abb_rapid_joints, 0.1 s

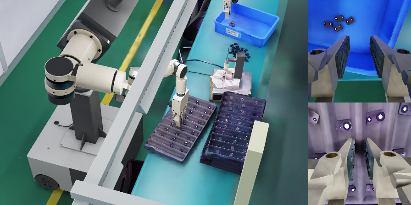R joints 29 95 148 66 98 -59 81, 573 -178 47, 0 0 -100, 18 98 0, 12. L joints -62 39 40 -79 -108 73 -18, 623 596 106, 6 2 -100, -3 -100 -2, 25. Base. Head 0 60. Camera 925 -1648 1761, -21 66 -72, 95 30 0
T_ROB_R: MoveAbsJ [28.8,95.0,148.2,66.1,98.1,-59.3,81.1], vmax, fine, tool0;
T_ROB_R: g_MoveTo 11.5;
T_ROB_L: MoveAbsJ [-62.0,39.3,40.3,-78.8,-108.4,73.2,-18.4], vmax, fine, tool0;
T_ROB_L: g_MoveTo 25.0;
Set_base [0.0,0.0,0.0];
Set_head [-0.1,59.9];

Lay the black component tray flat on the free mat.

T_ROB_R: MoveAbsJ [29.7,95.4,147.0,65.6,100.2,-58.6,80.1], vmax, fine, tool0;
T_ROB_R: g_MoveTo 0.0;
T_ROB_L: g_MoveTo 24.6;
